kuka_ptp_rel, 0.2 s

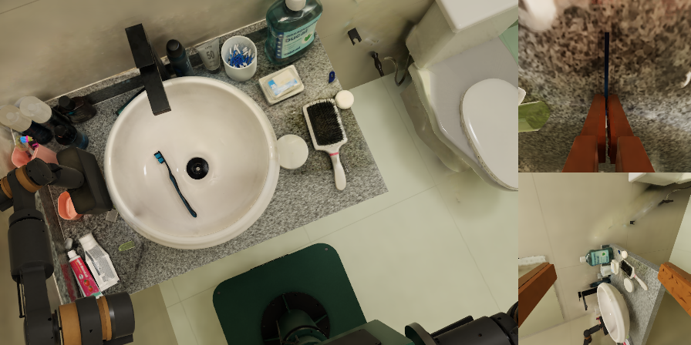R joints 156 12 106 146 109 -88 -33, 184 -492 296, 92 1 -38, -38 0 -92, 72. L joints 164 -107 112 50 143 -62 98, 584 303 14, -1 -11 -99, 100 2 -1, 1. Camera 314 16 1122, 15 -6 -99, -37 -93 0

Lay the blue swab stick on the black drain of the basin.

L: PTP_REL {A1 -2.51, A2 0.08, A3 1.06, A4 0.22, A5 -0.75, A6 -2.10, A7 -3.04}
L: GRIP(0.0)
